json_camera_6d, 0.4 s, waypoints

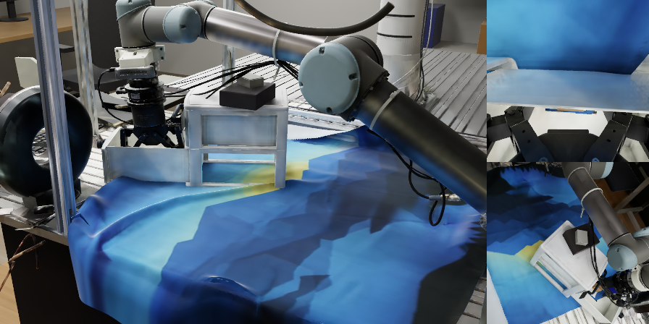R -213 11 1390, 7 92 38, -100 5 6, 87. Camera 564, 1 -93 -37
{"arm": {"position": [-0.213, 0.011, 1.390], "rotation": [-0.035, 0.388, -0.921, -0.997, 0.047, 0.058], "gripper": 0.087}}

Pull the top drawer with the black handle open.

{"arm": {"position": [-0.213, 0.010, 1.385], "rotation": [-0.035, 0.376, -0.926, -0.997, 0.051, 0.059], "gripper": 0.047}}
